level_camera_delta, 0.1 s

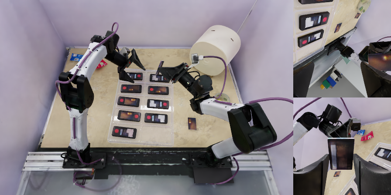R 78 587 476, -69 -23 68, 36 71 60, 44. L -43 659 497, 77 64 -8, 63 -71 31, 86. Camera 859, 0 88 48, 100 -1 0

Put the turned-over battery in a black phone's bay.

R500500500500500500486 L537437512483465486501
